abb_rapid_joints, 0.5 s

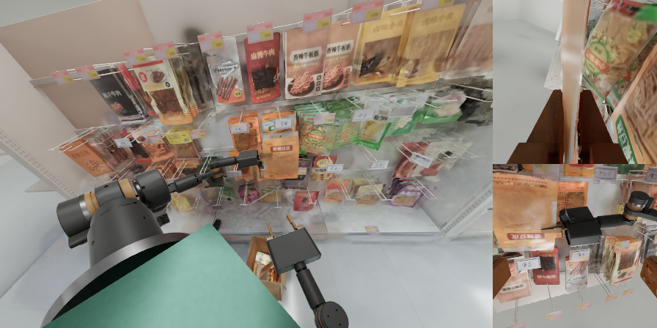R joints 111 -126 43 59 76 -9 -93, 378 270 799, 45 89 5, -89 46 -1, 72. L joints -91 -48 94 -90 28 -41 93, 592 498 877, 76 -65 6, 62 69 -36, 5. Base. Head 49 43. Camera 126 40 1356, 45 64 -62, 73 -66 -16
T_ROB_R: MoveAbsJ [110.5,-125.8,43.4,59.0,76.2,-9.1,-92.5], vmax, fine, tool0;
T_ROB_R: g_MoveTo 71.8;
T_ROB_L: MoveAbsJ [-91.0,-48.1,93.7,-89.9,28.1,-41.1,92.8], vmax, fine, tool0;
T_ROB_L: g_MoveTo 5.1;
Set_base [0.0,0.0,0.0];
Set_head [48.8,43.0];

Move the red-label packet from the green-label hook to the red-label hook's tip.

T_ROB_L: MoveAbsJ [-73.4,-44.9,71.7,-82.6,23.9,-63.0,91.8], vmax, fine, tool0;
T_ROB_L: g_MoveTo 2.3;
Set_head [48.7,43.1];
